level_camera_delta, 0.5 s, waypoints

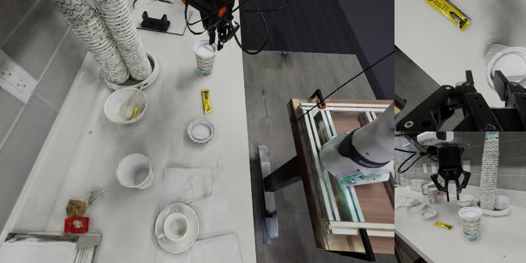R 59 401 523, 0 100 0, -69 -1 73, 32. Camera 584, -1 89 45, 100 1 0

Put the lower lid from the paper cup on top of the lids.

R494514521499515499499
